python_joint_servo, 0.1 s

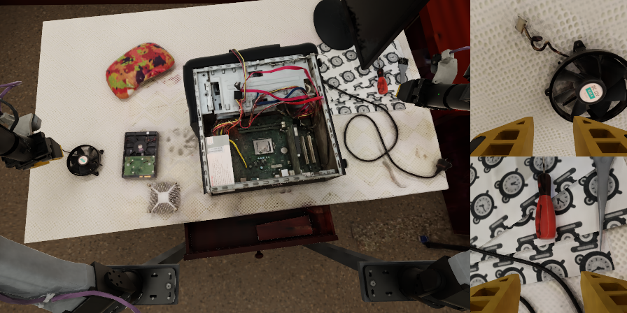R joints -19 128 76 -9 -17 -6, 483 -425 97, 54 12 -83, -9 -97 -20, 39. L joints 40 127 83 -46 0 17, 304 568 92, 0 1 -100, 40 -92 -1, 24. Camera 150 78 706, 24 -1 -97, -1 -100 0
right.servo_j([-0.338, 2.235, 1.329, -0.154, -0.299, -0.101])
right.gripper.move(0.039)
left.servo_j([0.696, 2.214, 1.453, -0.800, -0.007, 0.291])
left.gripper.move(0.024)

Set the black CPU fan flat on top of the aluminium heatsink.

right.gripper.move(0.040)
left.servo_j([0.695, 2.246, 1.431, -0.771, -0.007, 0.291])
